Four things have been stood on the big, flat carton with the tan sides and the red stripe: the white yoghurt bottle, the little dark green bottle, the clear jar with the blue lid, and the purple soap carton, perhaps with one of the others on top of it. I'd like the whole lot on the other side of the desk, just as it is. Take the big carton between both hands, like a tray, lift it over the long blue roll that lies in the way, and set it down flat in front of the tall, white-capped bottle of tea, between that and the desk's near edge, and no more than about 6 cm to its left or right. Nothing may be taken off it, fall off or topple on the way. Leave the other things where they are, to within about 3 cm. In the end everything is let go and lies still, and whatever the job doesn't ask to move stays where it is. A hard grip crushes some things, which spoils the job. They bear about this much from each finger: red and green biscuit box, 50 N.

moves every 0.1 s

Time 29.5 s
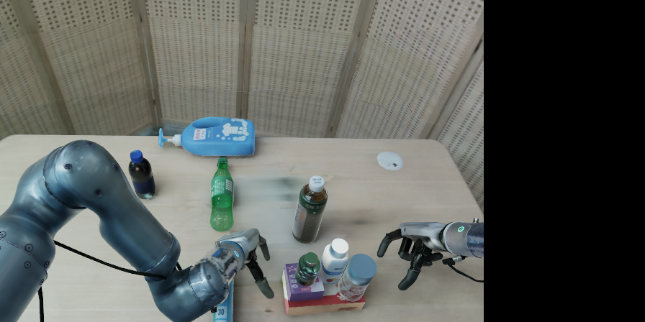C548 R583674343421553469495544590092e608567282 L517675339562573471499538592094e457575318

R509473501 L488471503
R507480501 L492477503
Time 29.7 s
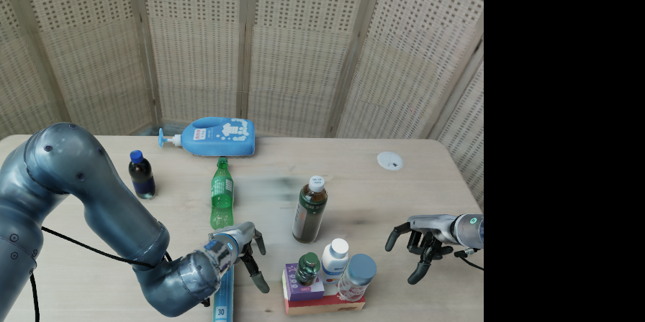C548 R585669343421553469495544590092e609563281 L515670339562573471499538592094e455571319

R502490500 L496488502
R499496500 L499494503
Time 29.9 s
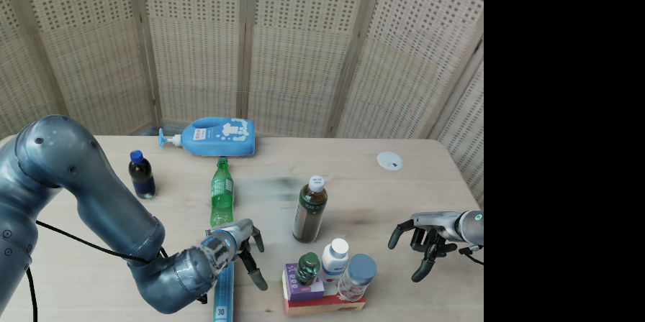C548 R586668343421553469495544590092e608562281 L514668339562573471499538593094e454569319

R498500500 L500498502
L500498502
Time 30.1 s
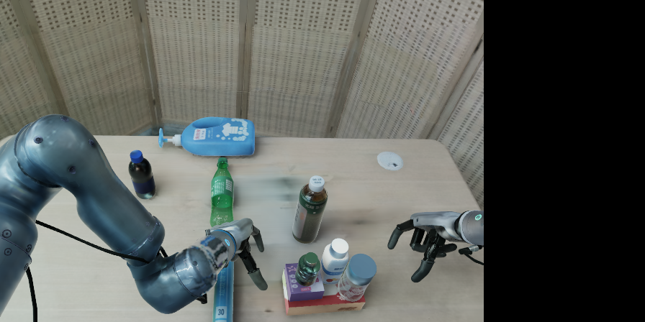C548 R585668343421553469494544590092e608562281 L514668339562573471499538593094e454569319

L500499502
L500499502
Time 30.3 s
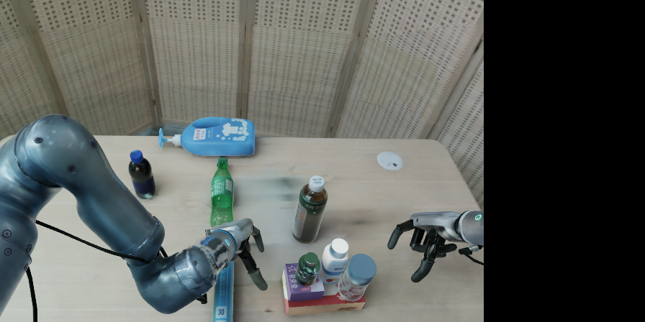C548 R585668343421553469494544590093e608562281 L514668339562573471499538593094e454569319

L500499502
hold
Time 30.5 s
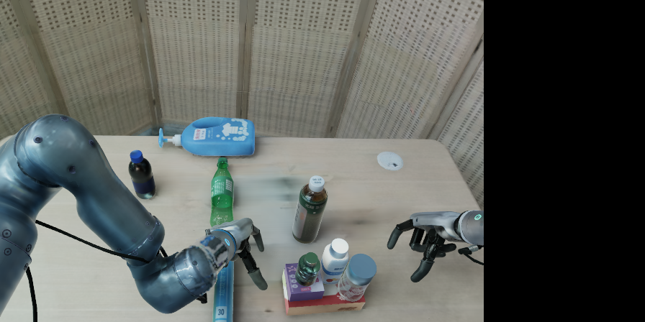C548 R585668343421553469494544590093e608562281 L514668339562573471499538593094e454569319

hold
hold
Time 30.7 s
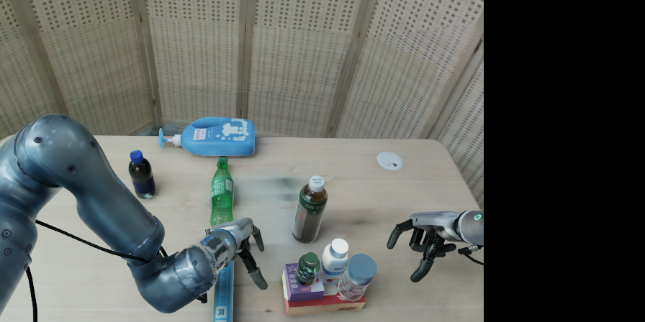C548 R585668343421553469494544590093e608562281 L514668340562573471499538593094e454568319

hold
hold
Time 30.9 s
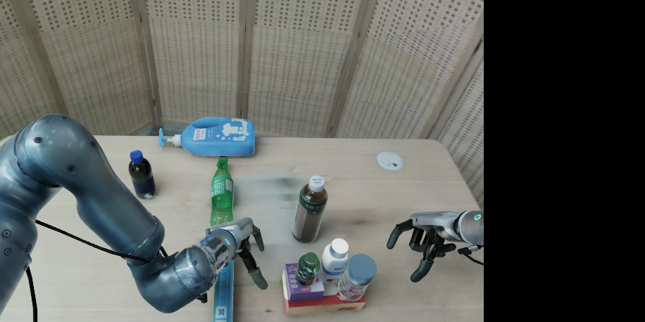C548 R585668343421553469494544590093e608562281 L514668340562573471499538593094e454568319

hold
hold
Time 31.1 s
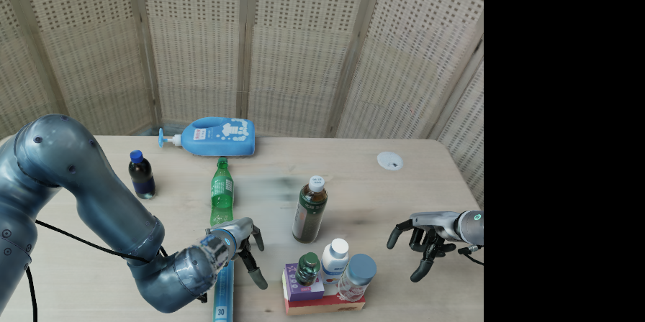C548 R585668343421553469494544590093e608562281 L514668340562573471499537593094e454568319

done
